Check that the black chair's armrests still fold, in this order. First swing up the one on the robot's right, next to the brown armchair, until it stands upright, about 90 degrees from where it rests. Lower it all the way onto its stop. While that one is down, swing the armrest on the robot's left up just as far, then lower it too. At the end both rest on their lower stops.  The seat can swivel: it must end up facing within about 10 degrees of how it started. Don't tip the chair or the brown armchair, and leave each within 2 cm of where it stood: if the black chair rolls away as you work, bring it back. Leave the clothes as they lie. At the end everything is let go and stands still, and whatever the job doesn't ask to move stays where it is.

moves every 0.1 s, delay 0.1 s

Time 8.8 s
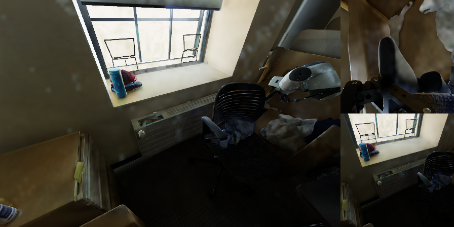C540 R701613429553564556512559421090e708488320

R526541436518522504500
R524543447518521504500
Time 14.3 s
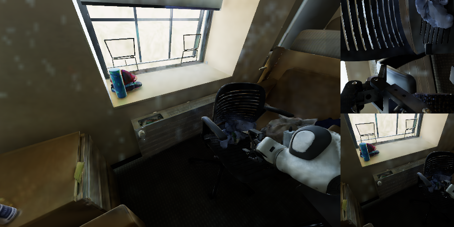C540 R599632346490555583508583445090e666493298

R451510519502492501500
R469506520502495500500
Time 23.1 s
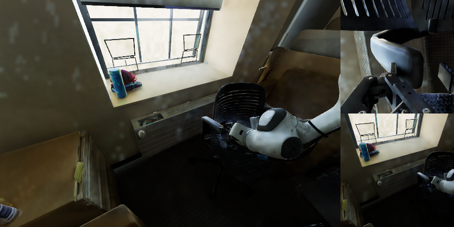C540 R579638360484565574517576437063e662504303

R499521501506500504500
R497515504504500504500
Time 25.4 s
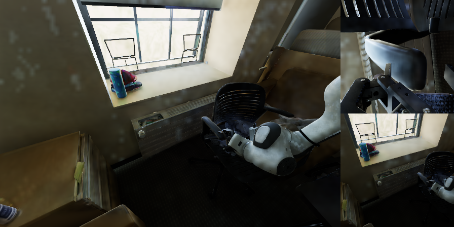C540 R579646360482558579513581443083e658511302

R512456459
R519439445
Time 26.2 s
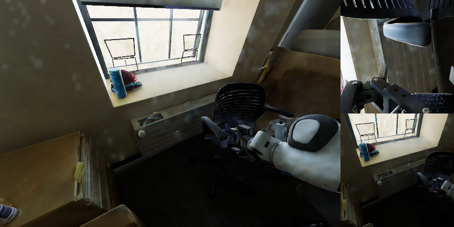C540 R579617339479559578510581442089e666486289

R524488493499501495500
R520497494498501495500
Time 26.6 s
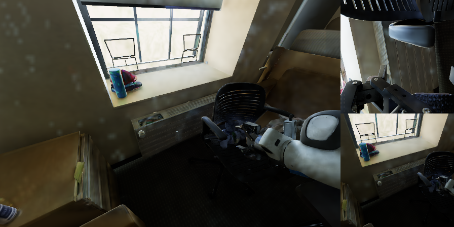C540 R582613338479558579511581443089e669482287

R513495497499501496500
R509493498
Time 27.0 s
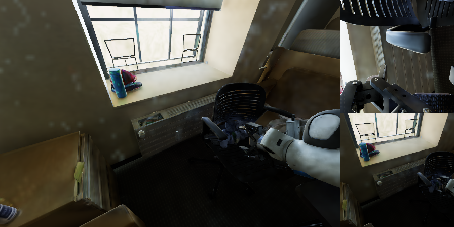C540 R585612337482560578514580442089e670481287

hold
hold
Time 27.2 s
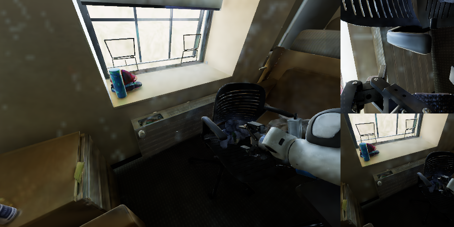C540 R585611337482560578514580442089e671480287

R499502500
R499502500
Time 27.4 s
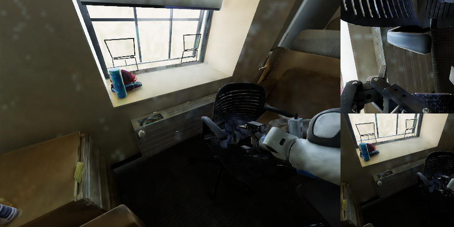C540 R586611337482560578514580442089e671479287

R499502501
R499502501
R499502501
R499502501
R499502501
R498502500
R498502500
R498502500
R498502500
R498502500
R498502500
R498502500
R498502500
R498502500
R498501500
R498501501
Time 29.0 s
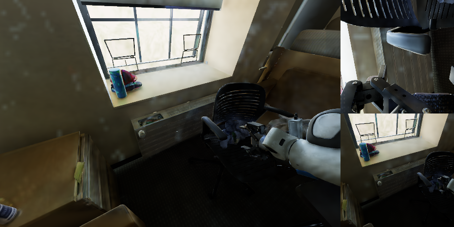C540 R586611337482560578514580442089e671480287

done
